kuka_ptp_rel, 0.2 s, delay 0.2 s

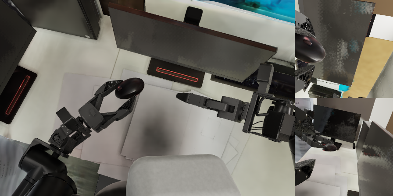R joints -17 -39 13 -123 -154 52 -57, 334 -6 353, 14 88 -46, 16 -48 -86, 57. L joints 48 31 7 -133 36 -7 -22, 344 160 267, 80 -60 0, -59 -78 20, 64. Camera 146 54 1129, 21 5 -98, 22 -98 0

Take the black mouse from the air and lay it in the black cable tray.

R: GRIP(57.4)
L: PTP_REL {A1 -1.19, A2 0.65, A3 -0.76, A4 -0.32, A5 0.18, A6 0.71, A7 -0.46}
L: GRIP(45.3)
